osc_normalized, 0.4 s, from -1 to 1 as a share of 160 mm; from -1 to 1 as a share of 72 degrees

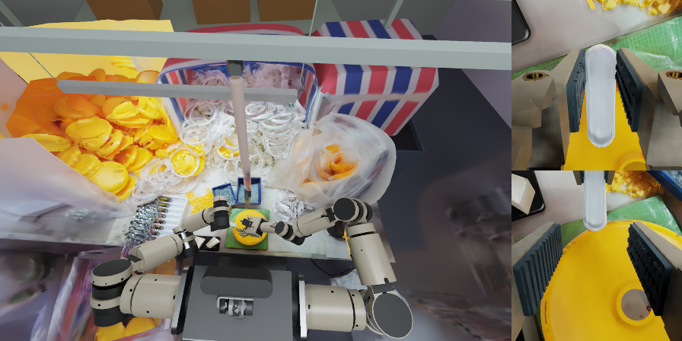R 311 54 135, 21 58 -79, 94 -34 -1, 40. L 339 134 102, 1 5 -100, 94 -34 0, 18. Camera 33 -43 1219, 48 3 -88, 6 -100 0

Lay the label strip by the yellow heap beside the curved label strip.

[0.024, 0.061, -0.076, 0.000, 0.000, 0.000, 0.16, 0.000, 0.000, 0.000, 0.002, 0.001, 0.002, 0.67]
